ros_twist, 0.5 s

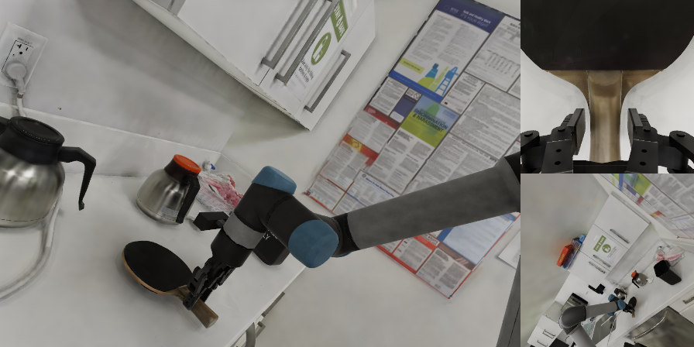R 459 201 50, 0 0 -100, 39 -92 0, 35. Camera 52 648 430, 70 -69 -16, -52 -66 55

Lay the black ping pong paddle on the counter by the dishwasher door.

twist: {linear: {x: 0.000, y: -0.001, z: -0.008}, angular: {x: 0.00, y: 0.01, z: 0.00}}
gripper: {position: 0.062}
